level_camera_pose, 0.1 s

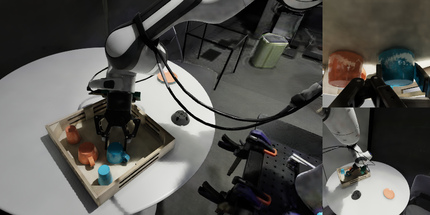R -88 507 355, 0 76 -65, 100 -3 -3, 49. Camera 542, 7 68 73, 100 -10 0
R478627339500576435600497497049

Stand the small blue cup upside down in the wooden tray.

R476627338499572431600500498010
